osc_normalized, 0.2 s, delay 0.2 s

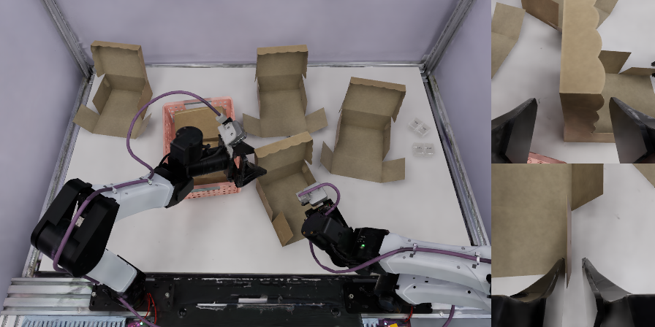R 185 -173 52, 80 10 -60, 37 -86 36, 17. L 299 6 156, 36 -91 -19, -92 -38 12, 67. Camera -175 11 956, 50 2 -87, 1 -100 -2

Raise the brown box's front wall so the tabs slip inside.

[0.000, 0.000, 0.000, 0.000, 0.000, 0.000, 0.60, 0.002, 0.002, 0.001, 0.000, 0.000, 0.000, -0.56]
